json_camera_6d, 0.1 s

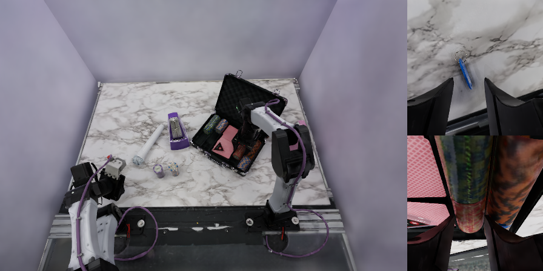R 165 67 950, 0 54 84, 83 48 -30, 39. L -354 219 880, 21 -3 98, 93 32 -19, 40. Camera 905, -2 -50 -86
{"right": {"position": [0.165, 0.067, 0.950], "rotation": [0.563, -0.697, 0.443, 0.826, 0.476, -0.302], "gripper": 0.039}, "left": {"position": [-0.354, 0.219, 0.880], "rotation": [0.305, -0.948, -0.091, 0.929, 0.317, -0.194], "gripper": 0.040}}

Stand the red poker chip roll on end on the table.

{"right": {"position": [0.166, 0.070, 0.959], "rotation": [0.563, -0.694, 0.448, 0.826, 0.471, -0.309], "gripper": 0.039}, "left": {"position": [-0.349, 0.227, 0.893], "rotation": [0.309, -0.944, -0.113, 0.921, 0.326, -0.213], "gripper": 0.040}}
